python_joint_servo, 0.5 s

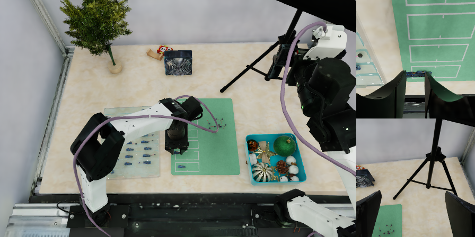R joints 21 56 78 -28 24 4, 315 -265 424, 99 -7 -11, -8 -100 -4, 86. L joints -48 108 77 -54 -5 -47, 221 43 52, 11 -2 -99, -1 -100 1, 27. Camera -155 16 959, 49 2 -87, 0 -100 -2
right.servo_j([0.358, 0.981, 1.363, -0.481, 0.424, 0.075])
right.gripper.move(0.086)
left.servo_j([-0.841, 1.890, 1.350, -0.936, -0.084, -0.825])
left.gripper.move(0.027)

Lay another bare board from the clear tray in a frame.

left.servo_j([-0.872, 1.972, 1.407, -0.924, -0.112, -0.859])
left.gripper.move(0.020)
